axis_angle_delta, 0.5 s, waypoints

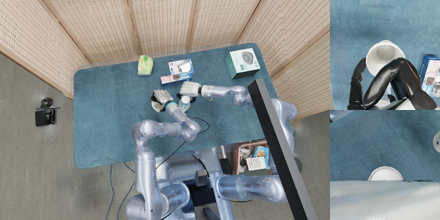R 462 -31 168, -36 21 -91, 49 87 0, 55, tips -21 87 126, -34 131 143, -36 73 93, -45 82 72, -60 80 61. L 448 128 202, 0 0 -100, 99 13 0, 72, tips 33 78 131, 46 140 137, 41 79 82, 52 86 67, 65 83 53. Camera 139 135 1113, 28 -4 -96, -15 -99 -1

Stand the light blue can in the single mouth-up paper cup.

right position: 0.0 -0.1 -1.2; rotation: 0.09 0.40 -0.91 0.3; gripper: 4.4; thumb: 0.0 0.0 0.0; index: 0.0 0.0 0.0
left position: 0.0 0.0 0.0; gripper: 6.9; thumb: 0.0 0.0 0.0; index: 0.0 0.1 0.0
